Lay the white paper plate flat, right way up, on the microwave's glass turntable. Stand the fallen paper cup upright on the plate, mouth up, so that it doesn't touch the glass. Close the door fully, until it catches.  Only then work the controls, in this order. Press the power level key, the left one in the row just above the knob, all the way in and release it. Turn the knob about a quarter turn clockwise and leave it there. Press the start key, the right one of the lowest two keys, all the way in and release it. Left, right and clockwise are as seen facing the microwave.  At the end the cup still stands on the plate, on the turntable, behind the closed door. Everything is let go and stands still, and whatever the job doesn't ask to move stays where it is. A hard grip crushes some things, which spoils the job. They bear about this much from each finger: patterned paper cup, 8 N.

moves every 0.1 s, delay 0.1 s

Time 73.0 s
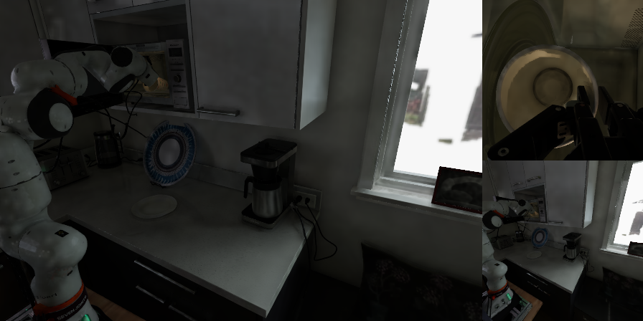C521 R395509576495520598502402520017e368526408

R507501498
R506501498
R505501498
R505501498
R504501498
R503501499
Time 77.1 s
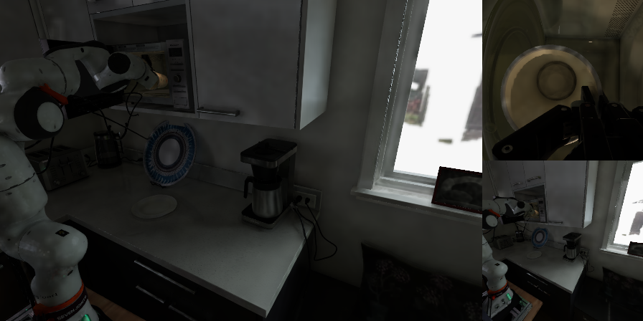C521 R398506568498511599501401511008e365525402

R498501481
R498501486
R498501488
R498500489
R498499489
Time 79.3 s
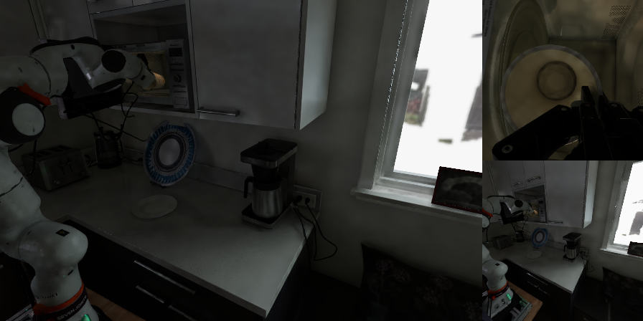C521 R397506558496512599501401512008e362525392

R481480468499488500500
R478478461499486500500
R475478458498485500500
R476482461498486500500
R477495461497486499500
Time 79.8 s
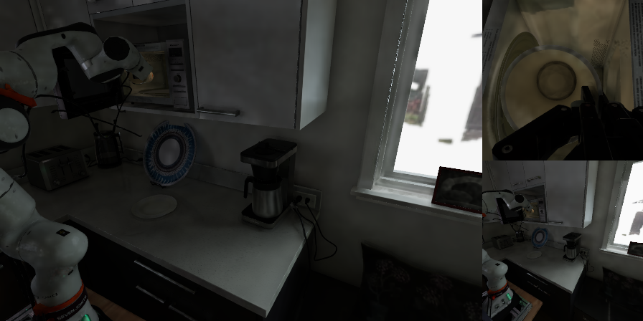C521 R389497546477514596499401514008e361525382

R477507462496486499500
R478516463496486498500
R482528467496488498500
R485536471496491499500
R486542474495492499500
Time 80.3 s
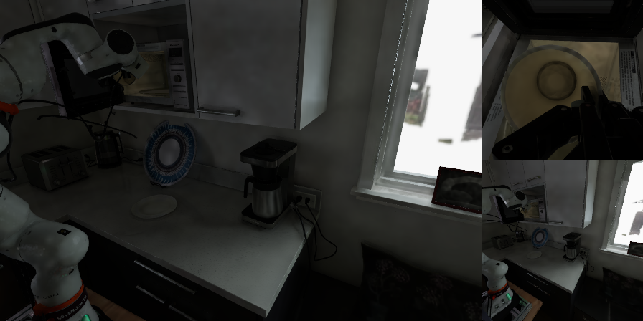C521 R381499532460518590494402517008e360527372

R490533482497495500500
R492534485497496500500
R493536486497497499500
R493542485497497499500
R495533488498498499500
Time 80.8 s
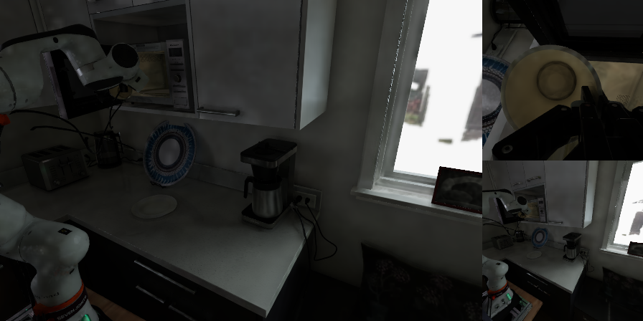C521 R377513525453523585491403521008e360529365

R496534488498498500500
R497536488498498500500
R497542488497498499500
R498532491
R498533491498500500500
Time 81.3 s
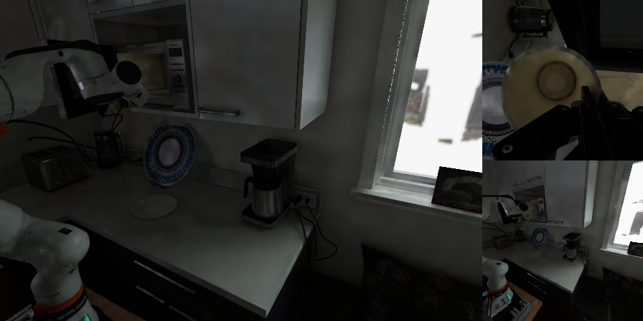C521 R375528521450527582489404525008e359531361

R498535490498500500500
R498541489498499499500
R500532492
R501532492498500499500
R501534492
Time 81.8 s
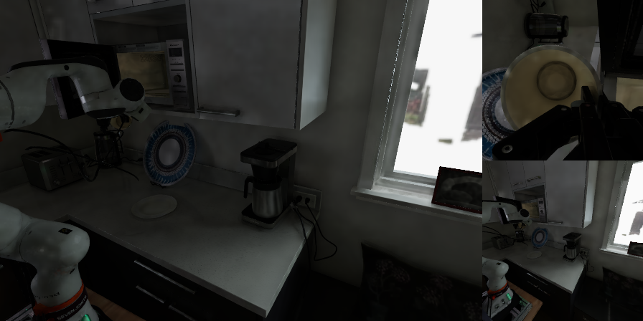C521 R374542518448530580487405527008e359532358

R502539492498501500500
R502530494
R504532495498502499500
R505534495498503499500
R506539495498503499500
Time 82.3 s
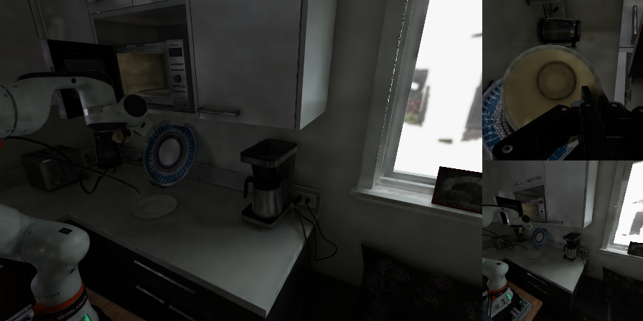C521 R374557515446533578487406530008e359533356

R506530497499504499500
R508531497499504499500
R509533498499505499500
R510539498498505498500
R509530499499504498500
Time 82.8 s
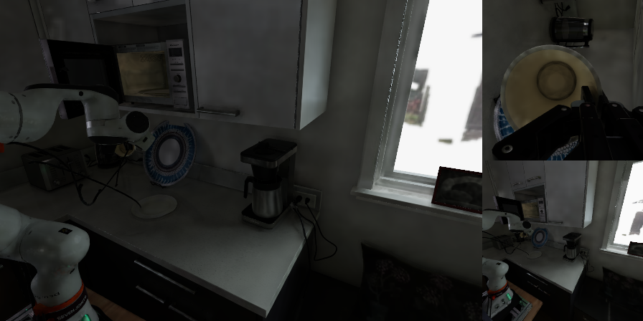C521 R375571514447535578487406533008e359533356

R511532501498504498500
R513534503498505499500
R515540505498506499500
R514533506498505499500
R516536508497506498500
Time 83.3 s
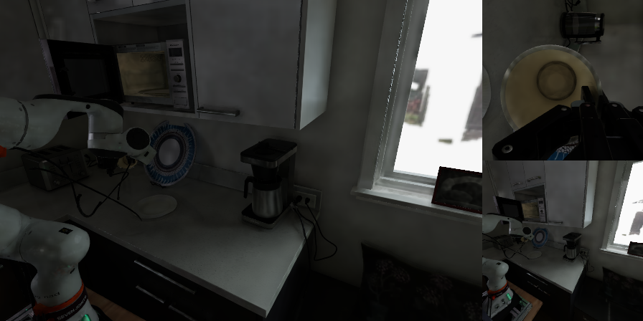C521 R377583512450536579488407534008e360533356

R518539510497506498500
R520545511496507498500
R517536511497506498500
R518539512496506498500
R519540512496506498500
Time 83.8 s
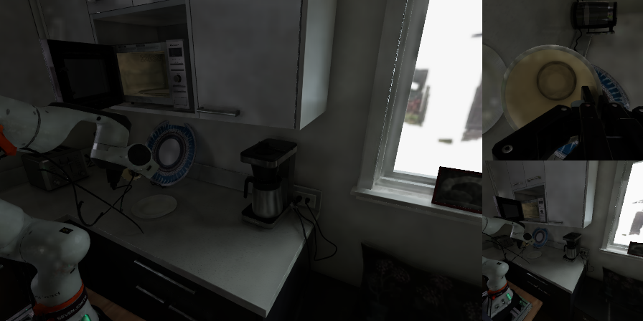C521 R380598512454537581489408537008e362531361

R520546512496507498500
R518537511496505498500
R518540512496505498500
R518542513496506498500
R519547513496506498500
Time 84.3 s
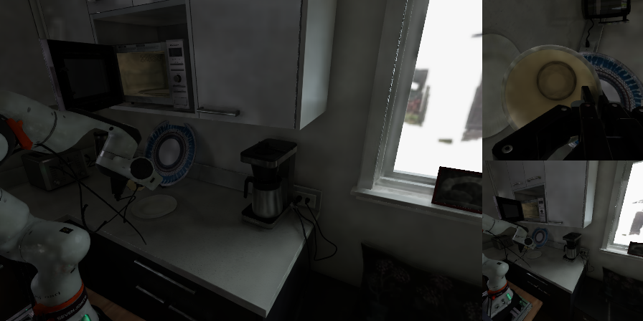C521 R383611513458539582491408539008e364528369

R516539511496505498500
R516542512496504498500
R515543514496504498500
R515543516496504498500
R513534515497503499500
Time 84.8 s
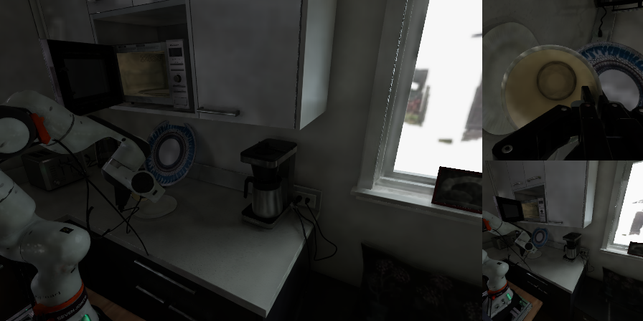C521 R386625514463541583493409541008e367525380

R510531518497502499500
R508527519
R507525519
R506523518
R506520516
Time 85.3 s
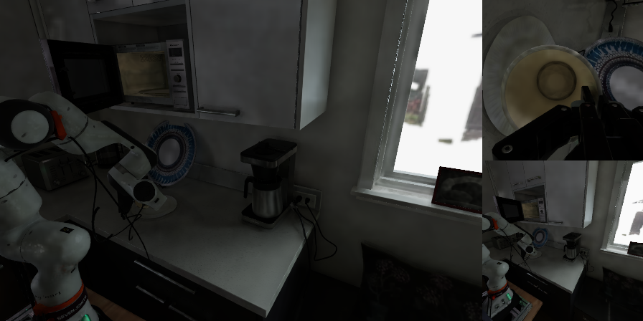C521 R387635516465542584493410543008e370525391

R506518515
R505516514
R505515513
R505515513
R504515513
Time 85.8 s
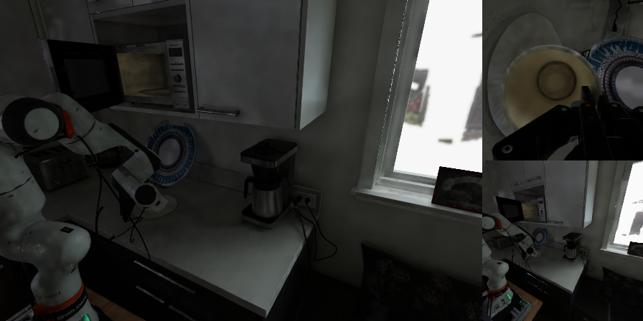C521 R387639518465542583493410543008e371525396

R505513512
R505511511
R505509510
R505507510
R505507509
